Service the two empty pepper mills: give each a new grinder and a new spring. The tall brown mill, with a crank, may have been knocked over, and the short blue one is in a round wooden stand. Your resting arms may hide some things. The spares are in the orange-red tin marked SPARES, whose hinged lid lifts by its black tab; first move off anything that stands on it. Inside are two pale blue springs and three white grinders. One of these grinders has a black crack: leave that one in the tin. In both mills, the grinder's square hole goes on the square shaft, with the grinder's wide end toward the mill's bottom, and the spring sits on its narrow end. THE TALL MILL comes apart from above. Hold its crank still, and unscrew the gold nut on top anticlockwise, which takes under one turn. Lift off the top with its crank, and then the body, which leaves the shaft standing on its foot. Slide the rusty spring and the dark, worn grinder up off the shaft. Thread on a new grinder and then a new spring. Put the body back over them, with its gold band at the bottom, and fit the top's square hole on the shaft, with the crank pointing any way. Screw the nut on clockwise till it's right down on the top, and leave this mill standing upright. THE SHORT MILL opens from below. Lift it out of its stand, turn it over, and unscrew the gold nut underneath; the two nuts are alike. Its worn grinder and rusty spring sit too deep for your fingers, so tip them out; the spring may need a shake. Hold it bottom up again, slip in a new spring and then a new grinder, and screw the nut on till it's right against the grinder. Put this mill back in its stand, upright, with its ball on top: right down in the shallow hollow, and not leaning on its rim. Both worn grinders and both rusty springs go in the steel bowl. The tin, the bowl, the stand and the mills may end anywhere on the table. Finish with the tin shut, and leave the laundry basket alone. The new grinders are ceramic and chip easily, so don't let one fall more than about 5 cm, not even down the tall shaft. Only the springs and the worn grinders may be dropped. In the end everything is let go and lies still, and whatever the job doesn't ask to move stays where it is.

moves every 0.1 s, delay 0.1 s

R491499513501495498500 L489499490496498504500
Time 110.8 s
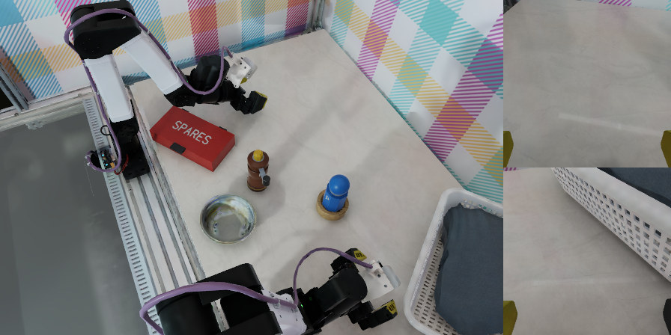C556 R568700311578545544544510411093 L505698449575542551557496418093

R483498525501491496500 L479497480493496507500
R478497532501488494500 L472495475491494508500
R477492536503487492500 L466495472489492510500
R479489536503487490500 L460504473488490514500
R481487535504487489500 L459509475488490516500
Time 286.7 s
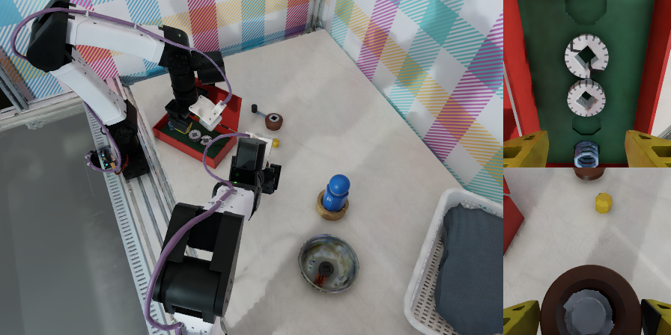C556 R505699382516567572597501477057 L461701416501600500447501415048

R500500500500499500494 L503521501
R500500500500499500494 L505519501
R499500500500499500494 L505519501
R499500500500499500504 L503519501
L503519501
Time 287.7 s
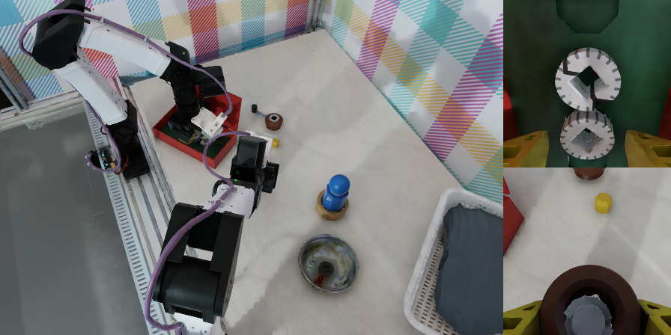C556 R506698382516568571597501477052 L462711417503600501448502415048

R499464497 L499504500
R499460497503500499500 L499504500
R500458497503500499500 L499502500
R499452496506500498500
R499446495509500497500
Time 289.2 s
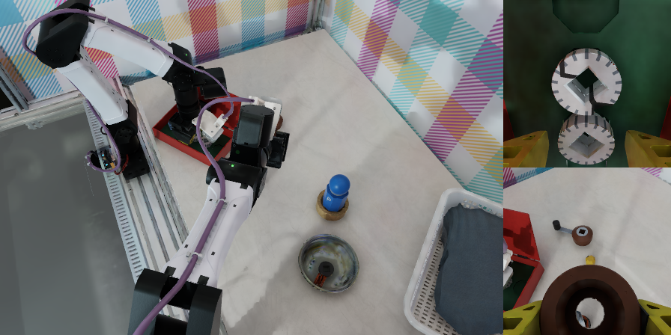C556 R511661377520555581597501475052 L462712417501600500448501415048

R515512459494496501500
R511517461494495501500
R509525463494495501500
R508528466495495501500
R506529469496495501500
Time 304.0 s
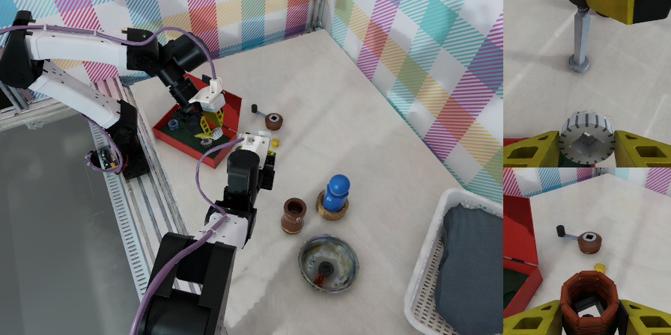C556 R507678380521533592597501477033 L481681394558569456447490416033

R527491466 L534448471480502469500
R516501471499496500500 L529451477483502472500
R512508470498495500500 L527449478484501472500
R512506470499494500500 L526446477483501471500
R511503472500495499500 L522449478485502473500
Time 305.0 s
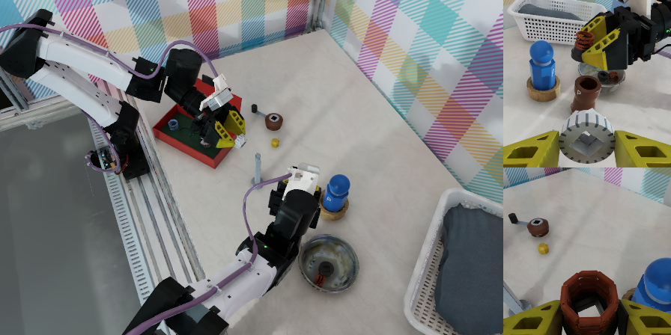C556 R529677357526536590596501472033 L496668378576525440442484420033

R508506474501493499500 L518447486485498472500
R509509474501493499500 L512451492488498477500
R508510474501492499500 L505454497491498480500
R507511477500493499500 L502460499494499483500
R507516476500493500500 L500468498495500486500
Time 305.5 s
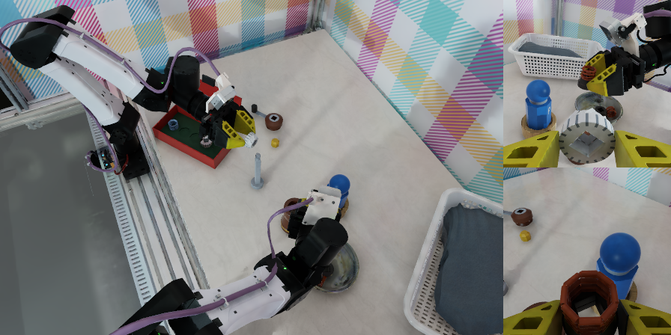C556 R539679345527535590596500471033 L501661374579507439440485421033

R507523476499492501500 L499472498496500488500
R506524478499493502500 L499475498496500490500
R506528479499494502500 L499478498497500491500
R504529480500493501500 L499482499498500492500
R503528482500493501500 L500485500498500493500
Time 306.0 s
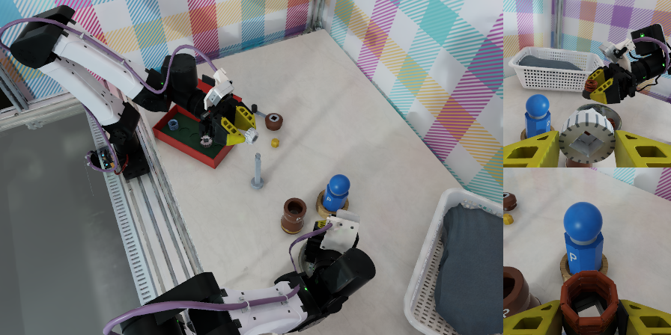C556 R547687334526538589596500472033 L501657374579500439440486422033

R501525487501494500500 L500489500499500495500
R499520493502493498500 L500493500499500497500
R499519494503493497500 L500498500
R500518494503495497500
R498514495503495497500
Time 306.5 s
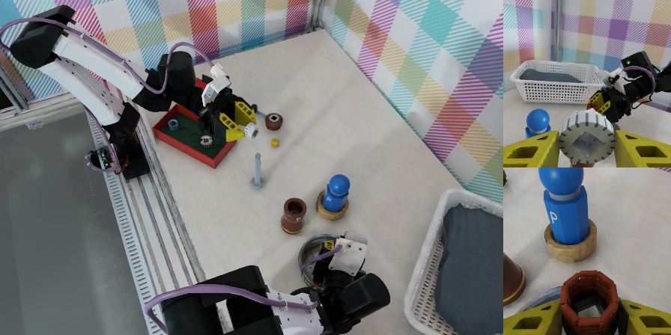C556 R550698328523541588596503473033 L501653374579495439439488422033

R496510499503495496500 L500502500
R495509500503495497500 L500502500
R494509501503496497500 L500502500
R494509501503496498500 L500502500
R494509501503496498500 L500502500
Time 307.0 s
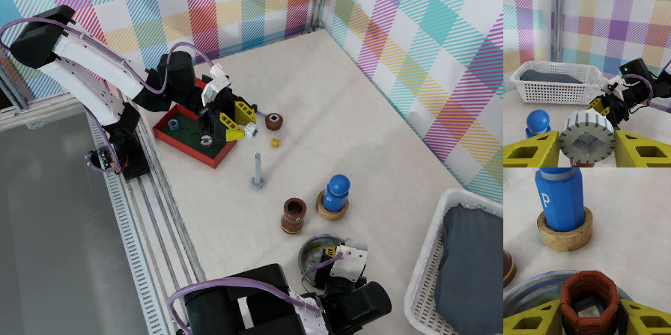C556 R551702328523540589597501474033 L501653374579495439439488422033

R494509501503496498500 L500502500
R494507500503497499500 L500502500
R493504500503497499500 L500502500
R494501500503497499500 L500502500
R493501501503497499500 L500502500
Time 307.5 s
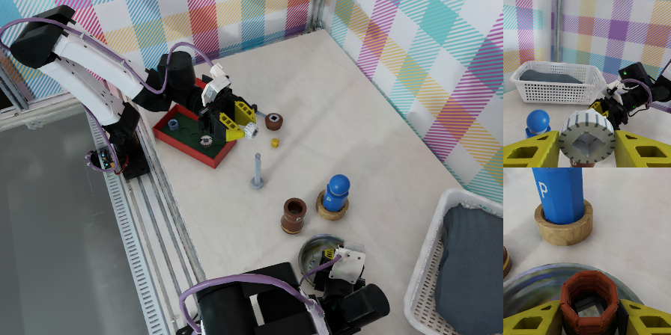C556 R551704328523540589597500475033 L501653374579495439439488422033

R493502501503497500500 L500502500
R493502500503497500500
R494502500502497500500
R496500500
R498499501
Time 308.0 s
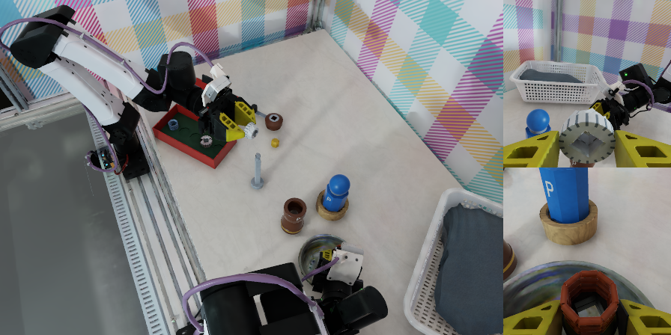C556 R550704328521538590597501477033 L501654374579495439439488422033

hold
hold
hold
hold
R500501500500500501523
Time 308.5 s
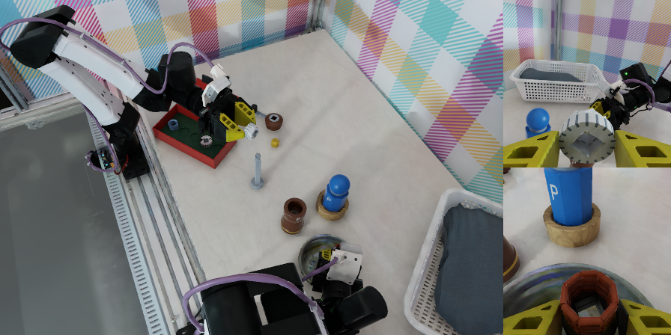C556 R549704328521537591598500478033 L501654374579496439439488422033

R500501500500501501523
R500501500500501501514
hold
R501500500
hold
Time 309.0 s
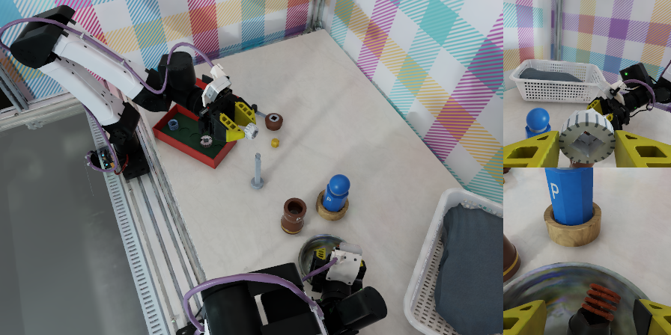C556 R549704328521537591598500478055 L501654374579496439439488422033

R500486500
R499473500
R486460508503502506500
R473452517507504510500
R461455525509505517500
R453464526509507523500
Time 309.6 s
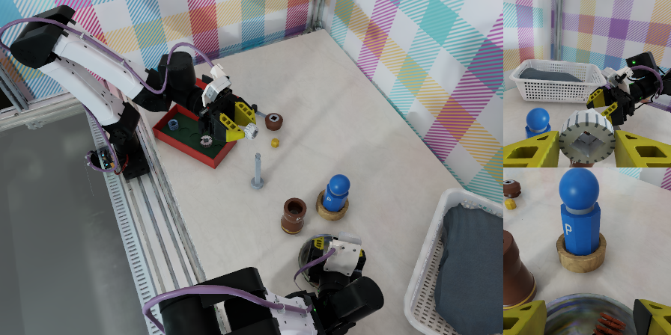C556 R542690332519531593598503479055 L501654374579496439439488422033

R456465525509510525500
R460464523510512525500
R462464522510514526500
R465465521509515527500
R466466521509515527500
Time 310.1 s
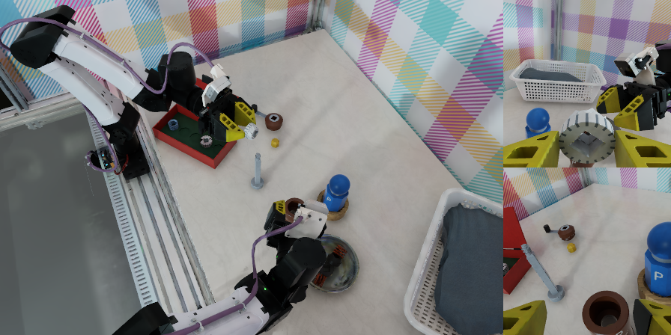C556 R522675344514523596594527480055 L501654374579496439439488422033

R469466520509516526500
R472463521509517525500
R475456522510518524500
R477447522512519522500
R478444521513520522500
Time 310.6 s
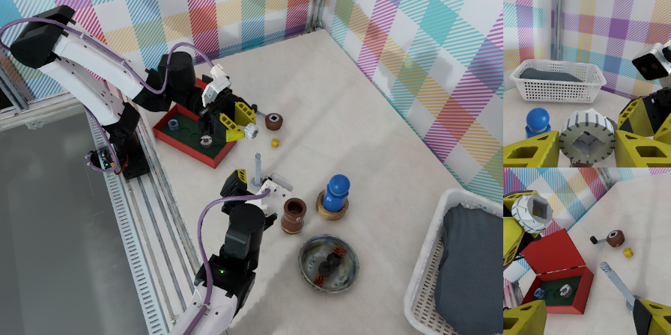C556 R501665355512519597581555479055 L501654374579496439439488422033

R493457511515522539500
R509472503516522556500
R520486497517522569500
R516490497518519576500
R513488501515514556500
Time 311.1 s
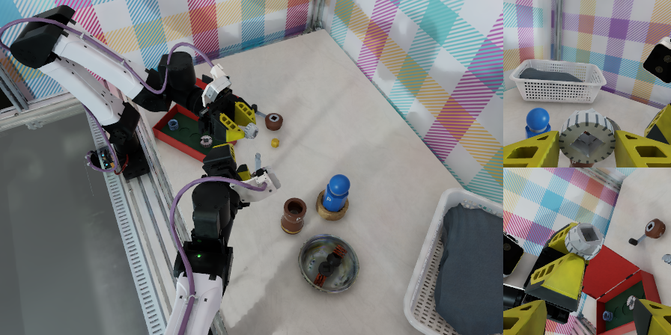C556 R494655360520514597535591480055 L501654374579496439439488422033

R511488504511510535500
R511487507507508518500
R511482508506507508500
R511477509507506504500
R511474506508506501500
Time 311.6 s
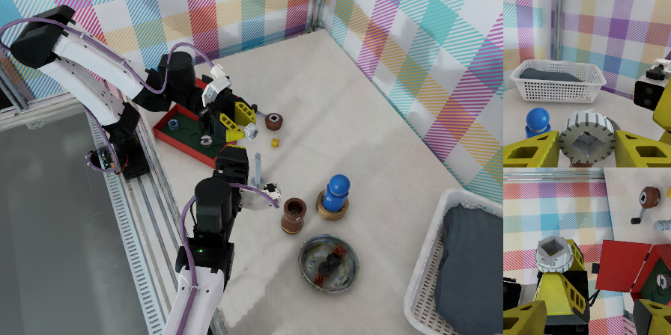C556 R495660362521519596496598481055 L501654374579496439439488422033

R510473503508505500500
R509471502509505499500
R509471502509505499500
R508471502509505499500
R508471501508505499500
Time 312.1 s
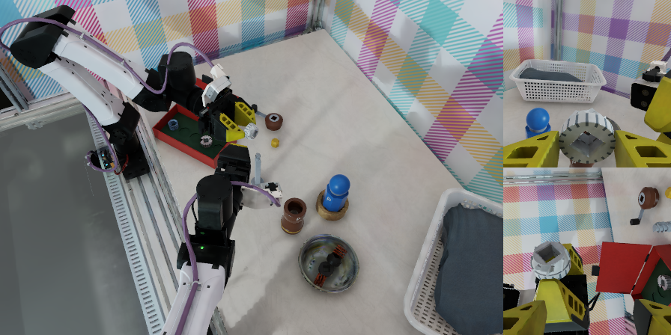C556 R496659363522519596494598482055 L501654374579496439439488422033

R507475501507504499500
R505482500505503499500
R503491499503502499500
R502496498
R501497498
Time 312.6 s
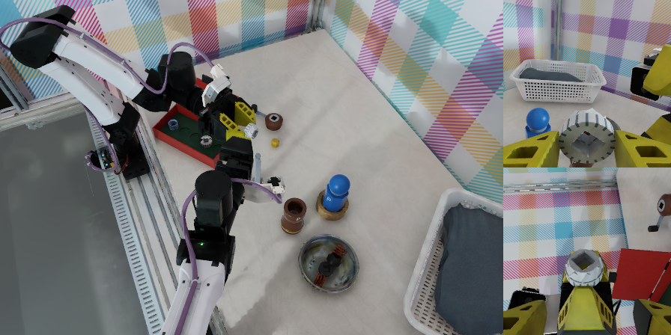C556 R498654363526513596494599488055 L501654374579496439439488422033

R500498498
hold
hold
R499502500
R499502500
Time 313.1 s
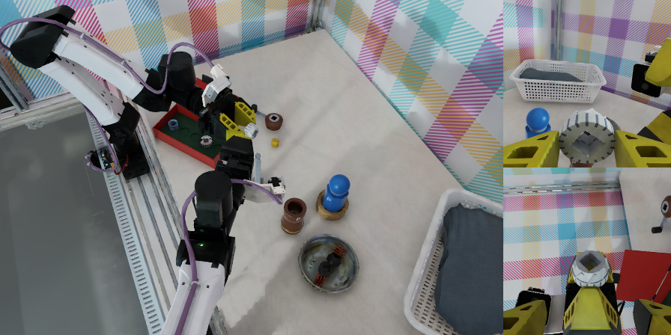C556 R498653363526512596494599489055 L501654374579496439439488422033

R499502500
R499502500
R499502500
R499502500
R499502500
R503503510
R506504518
R506503519
R504501520
R502497518
R503497519
R502499514
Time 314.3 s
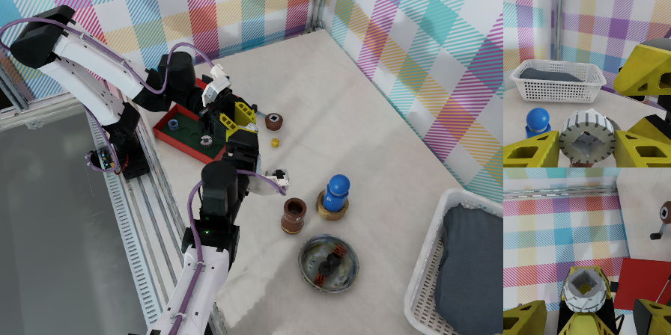C556 R501654368528513595494599488055 L501654374579496439439488422033

R500499512
R500499512
R500500514
R500501515
R500502514
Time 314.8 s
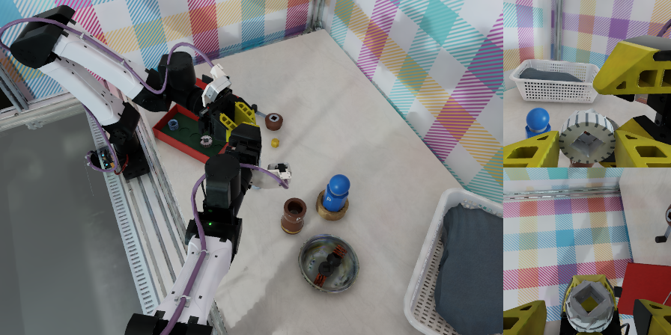C556 R502654372528513595494599489055 L501654374579496439439488422033

R500501512
R499501509
R499501507
R498501506
R498501506
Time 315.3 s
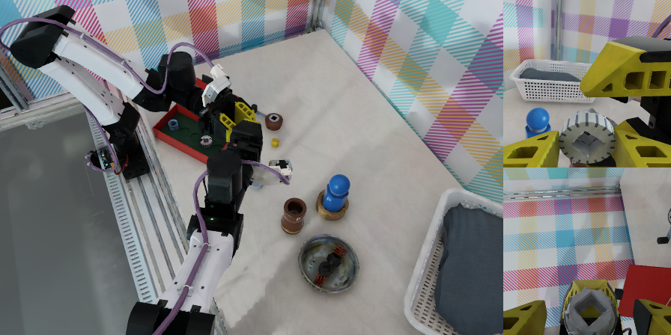C556 R503654374528512595494599489055 L501654374579496439439488422033

R498501506
R498501505
R499501503
hold
hold
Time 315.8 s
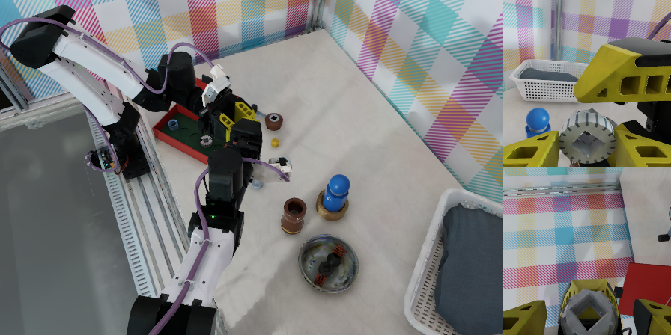C556 R502655375527512596494599489055 L501654374579496439439488422033

hold
hold
hold
R500501500500500500472
R500501500500500500472
R500501499500500500485
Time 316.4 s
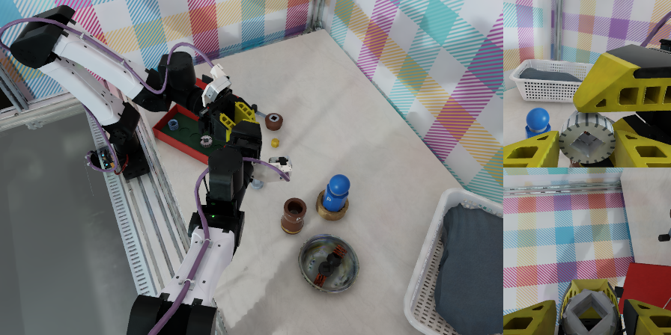C556 R502654375526512596495599489038 L501654374579496439439488422033

R500500499500500500494
R500501499500500500494
R500500499500500500494
R500500499500500500504
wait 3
L500500500500500500515
L500500500500500500515
L500500500500500500510
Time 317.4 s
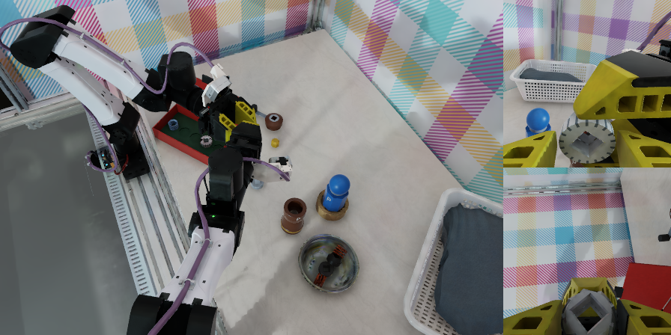C556 R502655375526512596495599489034 L501654374579496439439488422047

L499500501
L488501509
L477502517
L469504524503500502500
L468506525505501505500
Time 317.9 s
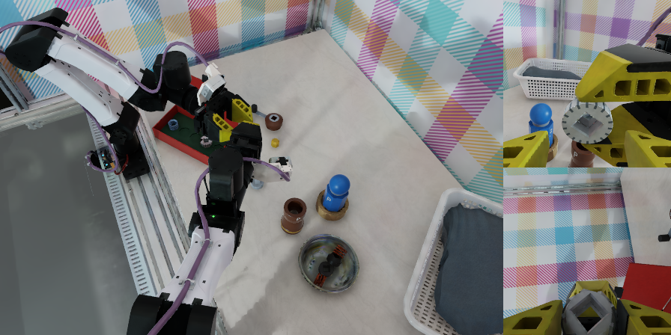C556 R502655375526512596495599489034 L496654379581495442441489420047

L470517521509503513500
L472531518513504520500
R500501500494498478500 L473538516515505526500
R500501500487495455500 L472534516516506526500
R500500500482493437500 L469532515516507525500
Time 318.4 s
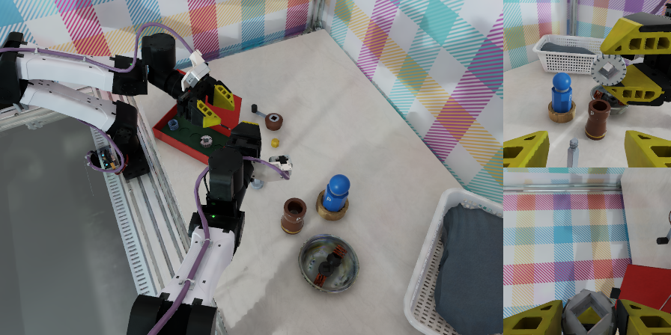C556 R502655375526512596510598485033 L487659390582517446446491416047

R500501500479492427500 L465533515516507525500
R500500500478492423500 L463533513515507525500
R500500500478492420500 L462531513514507525500
R498510496478494439500 L462531513513507525500
R496520492479498458500 L462531515513506525500
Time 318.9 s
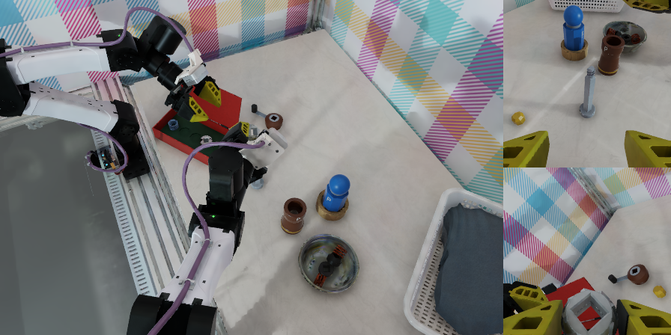C556 R502655375526512596577557472033 L479668398574547452448494415047

R495530488479501473500 L462528516514505524500
R494540484477504481500 L463526517515505524500
R496546482476506485500 L464524519515505523500
R497549481475508487500 L464523520515504523500
R499549479475509488500 L464522521515503523500
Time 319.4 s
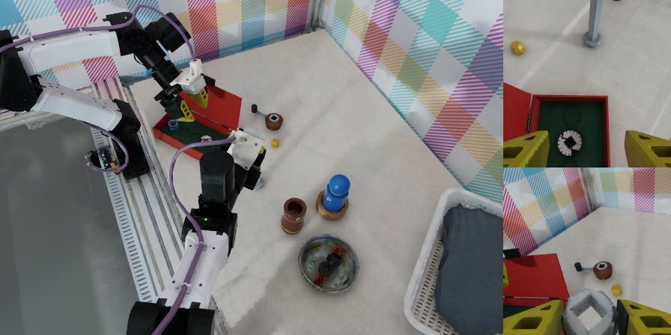C556 R499662372530523592592519465033 L467680408554576464448497415047

R499548478475509488500 L464521521515503523500
R502539481480508491500 L464520522515502524500
R504530485485506494500 L464520523515501524500
R506523488489505496500 L464519524515501524495
R504520490491504498500 L465518524514500523495
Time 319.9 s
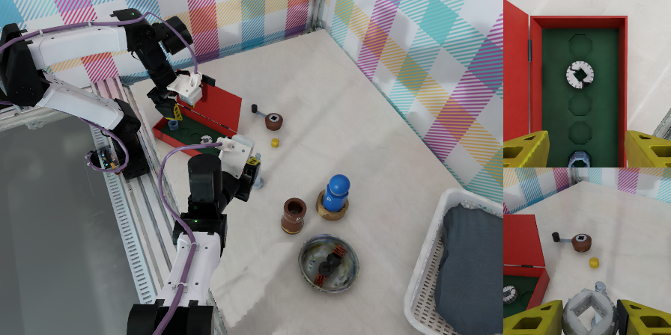C556 R498669369537533587591505459033 L459688416534592480448501415046

R503519491492504499500 L472513517509500519500
R502519491493503499500 L473512514507500518500
R501516492494503499500 L473512511506500517500
R500512495496502500500 L473512509506500516500
R500505498 L474512507504500515500
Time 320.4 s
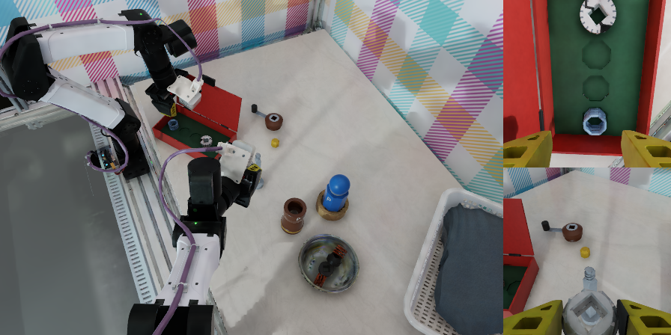C556 R499673367540537584590501457033 L452693424517598496448505415043

L477513503502500513500
L481512501500501511500
L484512500499501509500
L487511500499501508500
L489511501500500507500
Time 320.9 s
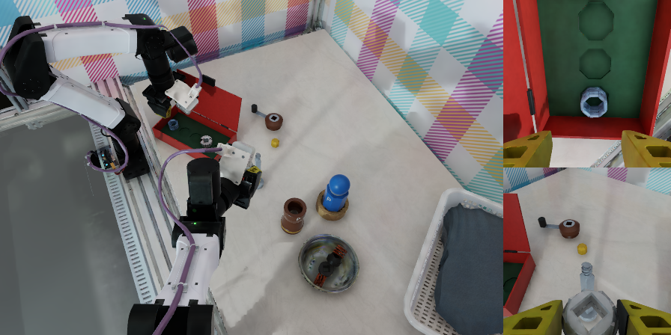C556 R499674366541538583590500456033 L448697427506600501448504415043

L489510501500500507500
L490508500499500506500
L491505498498500505500
L492504497498500504500
L492503496497500504500
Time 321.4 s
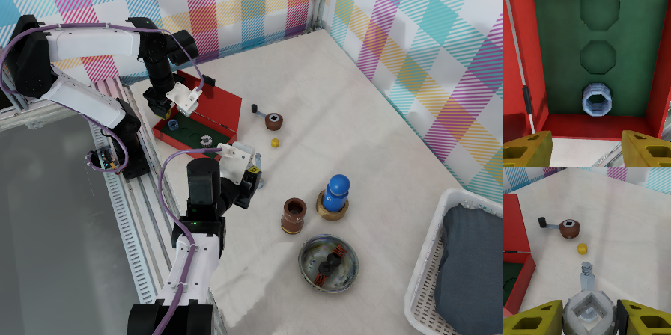C556 R499674367541538583590501455033 L447699428504600504448505415043

L491503496497500504500
L492502496497500504500
L492502496497500504500
L492502496497500504500
L493501495498500503500
L494501496498500502500
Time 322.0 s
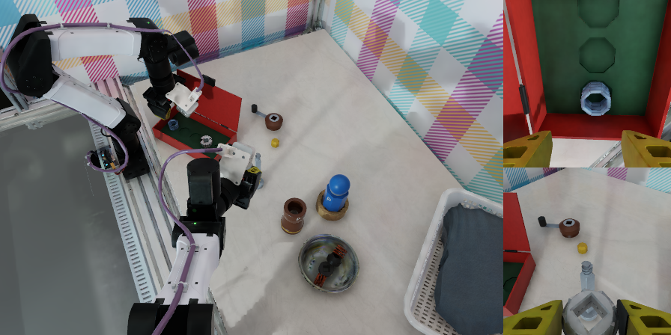C556 R499674366541538583590501455033 L446700428503600503448504415043

L496500497
L498499498
hold
hold
hold
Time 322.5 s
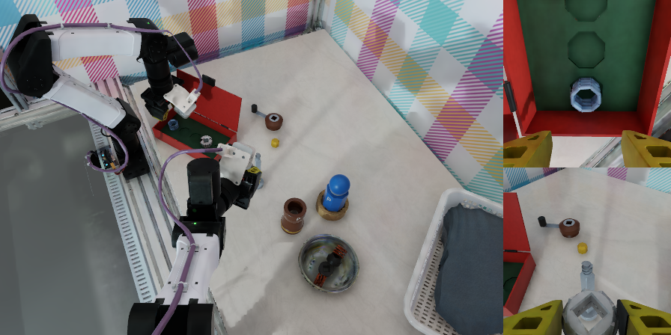C556 R499674366541538583590501455033 L445700427500600501448501415043

hold
hold
hold
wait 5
R504499510501499500500 L502510500
R508499518503498499500 L502520499
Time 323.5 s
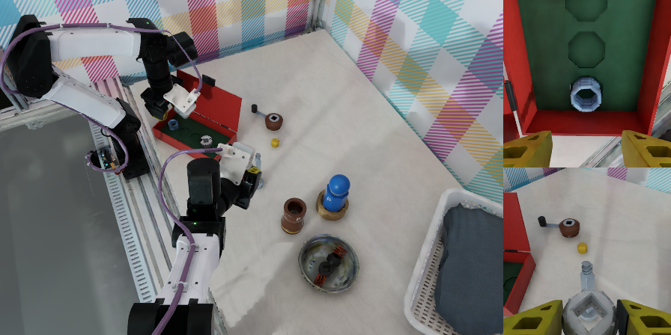C556 R499675367541538583590501456033 L444700427500600501448501415043

R512497526504498499500 L503524499
R515488531507498499500 L506521502
R515478533510498498500 L510516505502500497500
R513473533512498498500 L510515505
R511474528511498497500 L508514504
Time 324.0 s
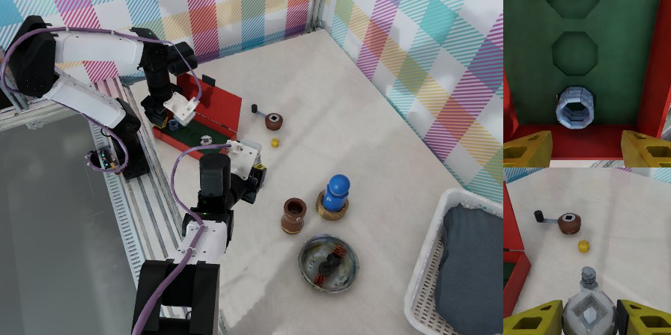C556 R503680375539539584590502457034 L443707426499600501448500415043

R509476521509498497500 L507510503
R507481516506499497500 L507510503
R507485513504499498500 L506511503
R507488513503499498500 L505513502
R507491511 L505511502
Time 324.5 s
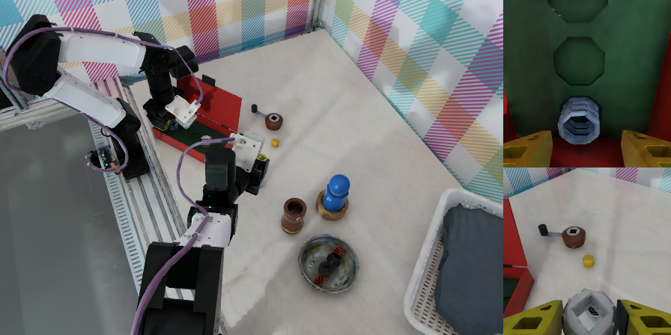C556 R503680378538536585591503458034 L444710426500600501448501415043

R506492510502500498500 L506507502
R506492510502500498500 L506505502
R506493509 L505504502
R506493508 L505504501
R505493506 L504504501
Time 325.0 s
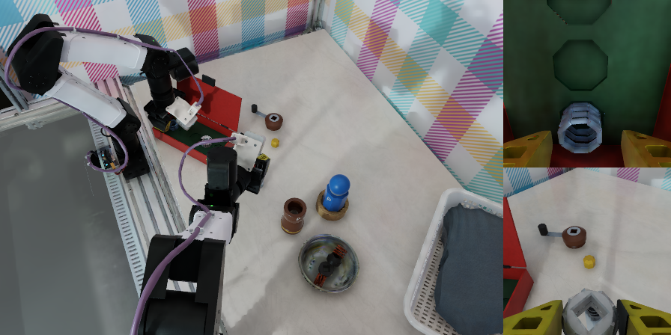C556 R504681380538536585591504459034 L444711427501600501448501415043

R505493505 L503503501
R505493505 L502502501
R505493505
R503494503
R501497501
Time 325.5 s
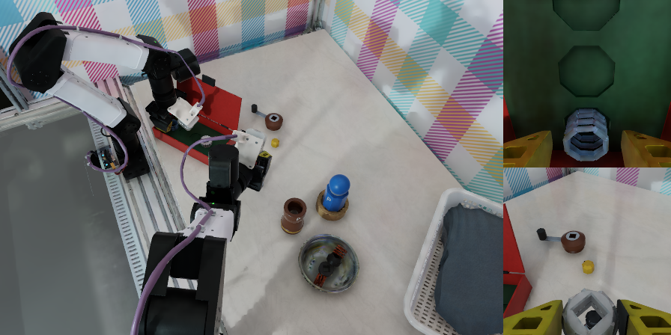C556 R505679381538534586591503458034 L445712427501600502447502415043

hold
hold
hold
R501503500498500500500
R502506500
R502505500
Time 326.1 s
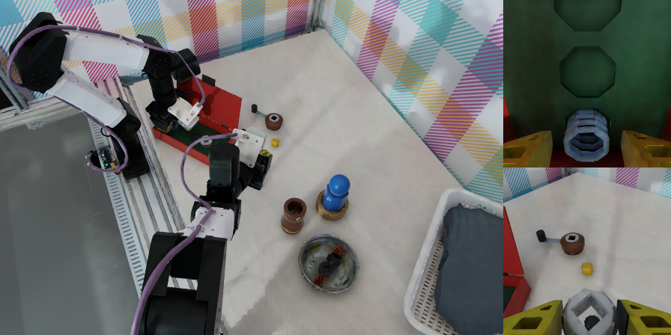C556 R505679381538535586591502458034 L445712427501600502448502415043

R501504500
R500503500
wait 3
R500504500499500501500
R500506500498500501500
R500507500
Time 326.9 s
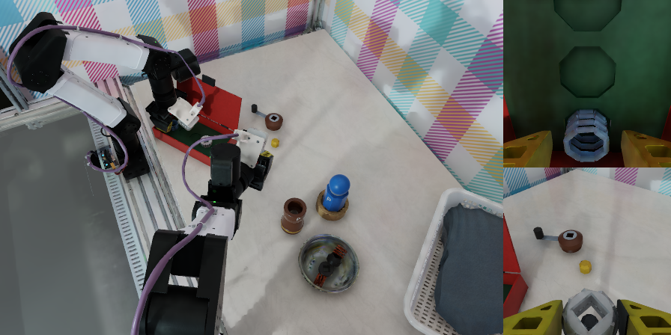C556 R506681381538536585591501458034 L445712427501600502448502415043

R501508500498501501500
R501508500498501501500
R500509500498501501500
R500506500
R500503500
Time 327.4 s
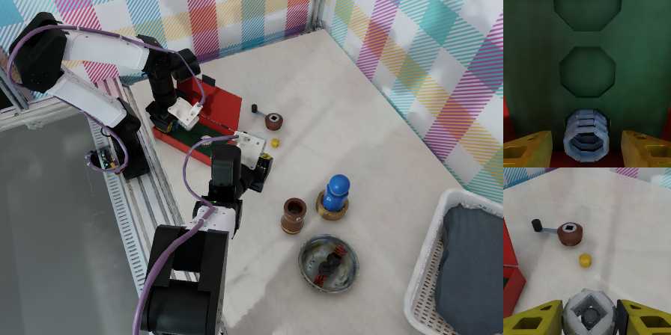C556 R506684381538539584591500458034 L445712427501600502448502415043

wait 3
R500504500
R500508500
R500512500
R500512500
R500511500
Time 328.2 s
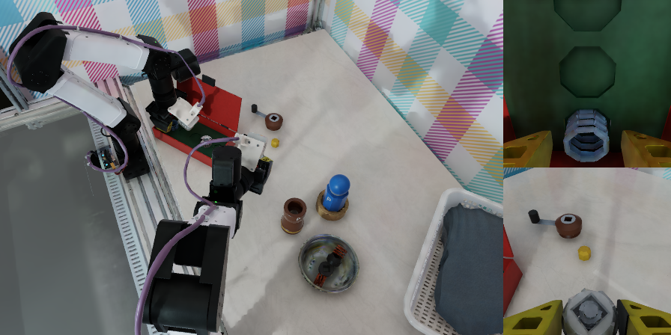C556 R506687382538541583591500459034 L445712427501600502448502415043

R500511499
R500516498
R500521497
R500523497
R500522497
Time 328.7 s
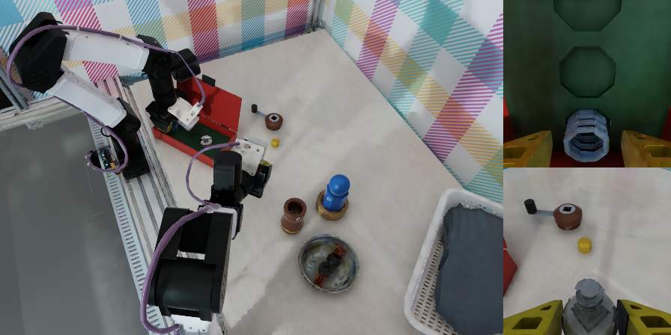C556 R506695382538542582591499459034 L445712427501600502448502415043

R500520497504500500500
R500519497504500500500
R500519497504500500500
R500517497504500500500
R500512497504500500500
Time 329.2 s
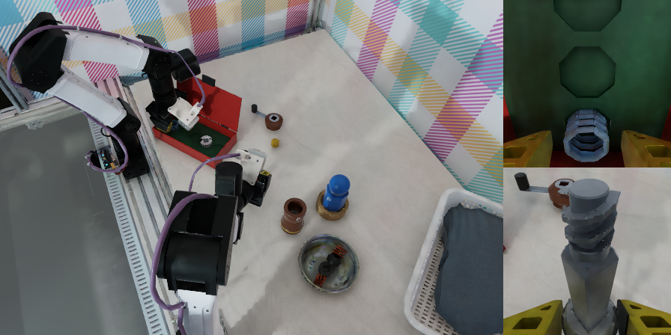C556 R506705382538543582591499459034 L445712427501600502448502415043

R500509497505500500500
R500506497504501500500
R500508496504501500500
R500506495503501500500
R500507494
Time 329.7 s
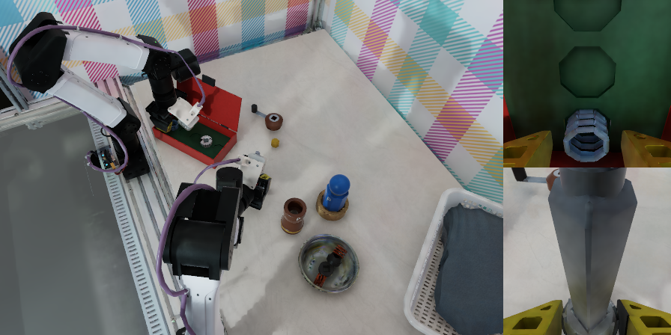C556 R506709383538541583591500459034 L445712427501600502448502415043

R500507494
R500509494
R500508493
R500504493
R500501494
